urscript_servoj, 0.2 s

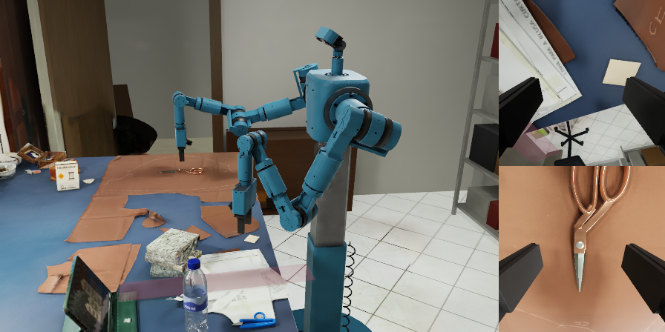R joints 162 -81 66 38 27 -106 3, 620 -504 86, 0 0 -100, -8 100 0, 71. L joints -111 -102 128 -123 -4 147 -21, 381 282 88, 1 3 -100, -38 -92 -3, 72. Camera 525 1776 858, -10 -93 -34, -99 11 0
servoj([2.8312, -1.4184, 1.1451, 0.6563, 0.4692, -1.8499, 0.0570]) # right
rq_move(2) # right
servoj([-1.9305, -1.7739, 2.2370, -2.1503, -0.0743, 2.5584, -0.3589]) # left
rq_move(0) # left

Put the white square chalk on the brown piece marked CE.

rq_move(1) # right
servoj([-1.8541, -1.8385, 2.3549, -2.1529, -0.0124, 2.5396, -0.3080]) # left
